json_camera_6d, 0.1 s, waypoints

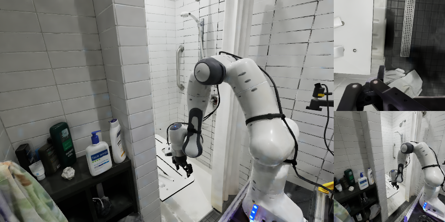R 102 390 1011, 16 89 42, 66 22 -72, 87. Camera 639, -4 -94 -34
{"arm": {"position": [0.102, 0.390, 1.011], "rotation": [0.733, -0.396, 0.553, 0.661, 0.221, -0.717], "gripper": 0.087}}

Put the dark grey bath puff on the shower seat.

{"arm": {"position": [0.040, 0.392, 0.895], "rotation": [0.244, -0.708, 0.663, 0.954, 0.052, -0.295], "gripper": 0.088}}
